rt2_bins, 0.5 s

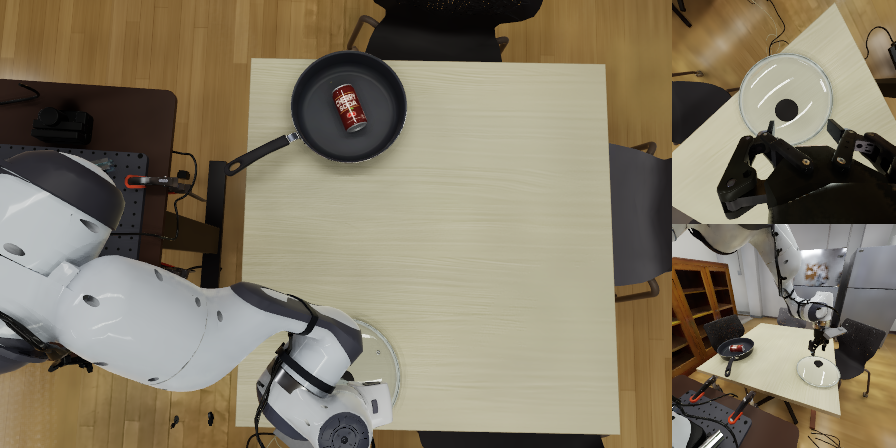R 586 -320 149, -3 -5 -100, -81 58 -1, 87. Camera 574 -84 1103, -1 10 -99, 100 6 0

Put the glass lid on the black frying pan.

0 128 125 116 133 127 121 1
